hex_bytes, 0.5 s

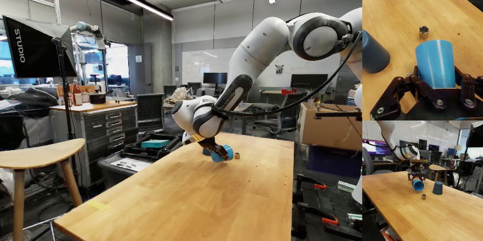R 188 353 880, 60 73 34, 50 0 -87, 68. Camera 400, 0 20 98, 100 0 0

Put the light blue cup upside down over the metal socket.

9777B9826849395768AC4
